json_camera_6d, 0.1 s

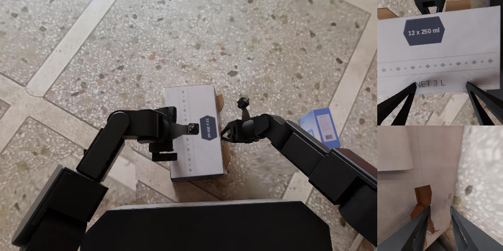R 125 37 905, -65 23 73, 76 7 65, 41. L -45 35 791, 32 20 93, 2 98 -22, 99. Camera 950, 4 -24 -97
{"right": {"position": [0.125, 0.037, 0.905], "rotation": [-0.103, -0.970, 0.220, 0.756, 0.067, 0.651], "gripper": 0.041}, "left": {"position": [-0.045, 0.035, 0.791], "rotation": [0.948, -0.090, -0.306, 0.022, 0.976, -0.218], "gripper": 0.099}}

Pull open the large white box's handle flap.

{"right": {"position": [0.133, 0.028, 0.888], "rotation": [-0.120, -0.969, 0.217, 0.741, 0.058, 0.669], "gripper": 0.040}, "left": {"position": [-0.042, 0.044, 0.797], "rotation": [0.951, -0.091, -0.296, 0.019, 0.972, -0.235], "gripper": 0.100}}
